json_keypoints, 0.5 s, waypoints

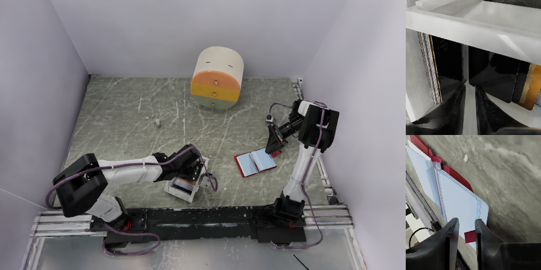R 291 -312 21, -25 76 -61, 18 -58 -80, 19. L 207 49 51, 34 -41 -85, -80 35 -49, 9. Camera -175 35 938, 51 -5 -86, -3 -100 4
{"right": {"points": [320.8, -402.3, 93.3, 287.5, -300.4, 35.9, 294.4, -322.7, 5.3]}, "left": {"points": [166.1, 98.8, 152.0, 195.1, 54.2, 43.5, 218.0, 44.2, 57.5]}}

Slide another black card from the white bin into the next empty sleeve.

{"right": {"points": [320.8, -402.2, 93.3, 287.4, -300.1, 36.3, 294.4, -323.0, 4.9]}, "left": {"points": [166.8, 107.9, 135.5, 187.6, 49.1, 32.0, 210.0, 39.0, 46.2]}}
